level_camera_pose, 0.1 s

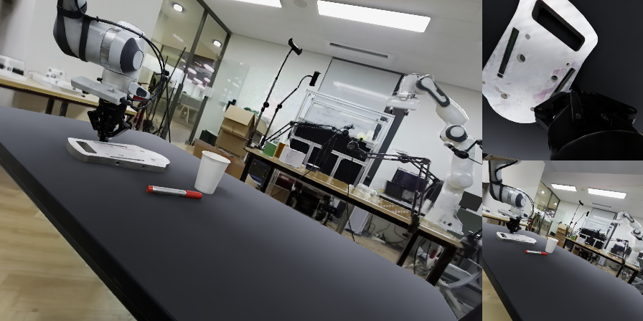R -373 214 738, 1 100 7, -99 1 10, 0. Camera 227, 6 15 99, 93 -37 0
R407553434501600507401501510000

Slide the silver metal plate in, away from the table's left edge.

R408552428501600503401500514000
